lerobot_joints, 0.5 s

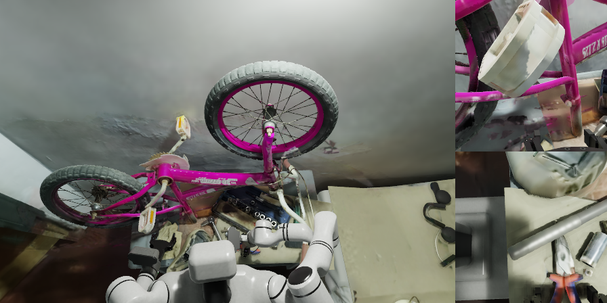R joints 39 95 -157 -98 -134 -59 174, 197 -95 22, 1 17 -98, 100 -4 0, 62. L joints 58 -98 126 126 153 12 -161, 231 220 165, 79 -14 -60, -19 -98 -1, 62. Camera -19 -33 1398, 45 -1 -89, -5 -100 -1
{"right_j1.pos": 39.1, "right_j2.pos": 95.1, "right_j3.pos": -157.5, "right_j4.pos": -98.3, "right_j5.pos": -134.1, "right_j6.pos": -58.7, "right_j7.pos": 174.4, "right_grip.pos": 100, "left_j1.pos": 58.4, "left_j2.pos": -98.3, "left_j3.pos": 125.8, "left_j4.pos": 126.1, "left_j5.pos": 152.5, "left_j6.pos": 12.4, "left_j7.pos": -160.6, "left_grip.pos": 100}

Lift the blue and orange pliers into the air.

{"right_j1.pos": 38.1, "right_j2.pos": 96.3, "right_j3.pos": -156.6, "right_j4.pos": -97.5, "right_j5.pos": -134.7, "right_j6.pos": -59.4, "right_j7.pos": 173.3, "right_grip.pos": 0, "left_j1.pos": 58.4, "left_j2.pos": -98.3, "left_j3.pos": 125.8, "left_j4.pos": 126.1, "left_j5.pos": 152.5, "left_j6.pos": 12.4, "left_j7.pos": -160.6, "left_grip.pos": 100}
